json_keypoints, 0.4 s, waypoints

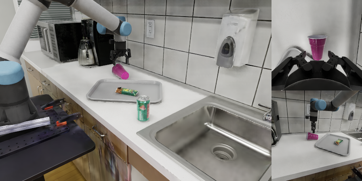R 672 194 100, 0 0 -100, 99 -14 0, 85. Camera -69 -855 467, 59 70 -40, 77 -64 0
{"arm": {"points": [672.5, 193.4, 220.3, 620.1, 200.9, 100.5, 724.0, 186.1, 100.2]}}

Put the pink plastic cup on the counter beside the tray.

{"arm": {"points": [673.4, 197.2, 151.8, 624.1, 202.6, 31.8, 722.6, 192.0, 31.8]}}
